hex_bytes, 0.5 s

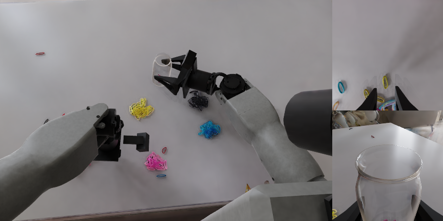R 53 881 506, -92 18 36, 36 0 93, 54. L -85 910 269, 0 100 -1, -2 -1 -100, 20. Camera 938, 7 92 39, 100 -7 0

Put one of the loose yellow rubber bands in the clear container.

8008008008008008007277F48098A48048037FDC3F
